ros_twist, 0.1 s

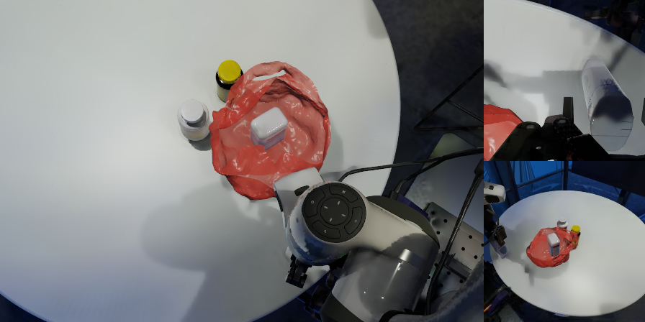R 304 33 104, 1 0 -100, -19 98 0, 60. Camera 314 199 1184, 14 -21 -97, -83 -56 0

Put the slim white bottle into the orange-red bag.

twist: {linear: {x: -0.004, y: 0.002, z: -0.025}, angular: {x: 0.00, y: 0.00, z: 0.00}}
gripper: {position: 0.059}
